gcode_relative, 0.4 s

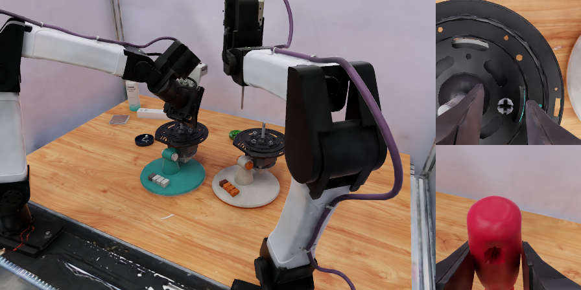R 402 -109 370, 98 17 -2, 17 -98 -1, 28. L 365 26 167, 73 -13 -67, -17 -99 0, 28. Camera -369 -308 585, 81 28 -52, 33 -94 1

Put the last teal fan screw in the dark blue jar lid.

T1 G91 G1 X0.0 Y0.0 Z0.0 A0.0 B0.0 C0.0 S0.0
T2 G91 G1 X0.2 Y-0.3 Z-3.8 A0.0 B0.0 C0.0 S27.0
